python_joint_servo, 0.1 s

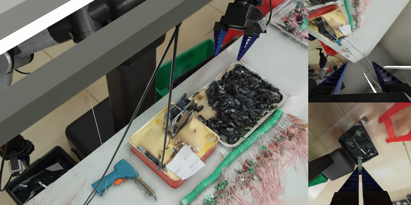R joints 35 -45 4 -54 77 -36 44, -130 -529 -143, 9 4 -100, -49 -87 -8, 10. L joints -52 56 -3 -136 90 81 -66, 330 25 419, 34 -71 -62, 88 1 47, 81. Camera 717 -630 1227, -42 40 -82, 69 72 0
right.servo_j([0.613, -0.792, 0.063, -0.941, 1.343, -0.635, 0.770])
right.gripper.move(0.010)
left.servo_j([-0.915, 0.972, -0.046, -2.365, 1.579, 1.418, -1.148])
left.gripper.move(0.081)

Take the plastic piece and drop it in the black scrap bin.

right.servo_j([0.456, -0.658, 0.188, -0.771, 1.506, -0.488, 0.625])
right.gripper.move(0.000)
left.gripper.move(0.082)
